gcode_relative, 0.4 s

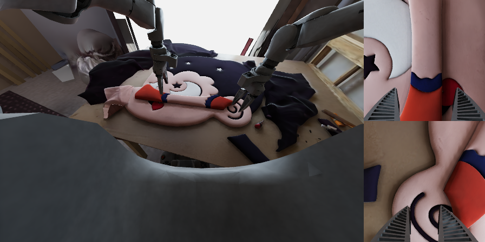R 219 -307 100, -5 14 -99, 95 30 0, 55. L 375 146 126, 0 1 -100, -98 19 0, 108. Base. Head 0 54. Camera -227 27 557, 60 0 -80, 0 -100 0

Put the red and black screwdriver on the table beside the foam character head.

T1 G91 G1 X-19.4 Y-40.0 Z-3.7 A1.6 B0.1 C4.7 S55.8
T2 G91 G1 X-0.2 Y2.6 Z-1.1 A0.3 B0.0 C0.1 S108.3
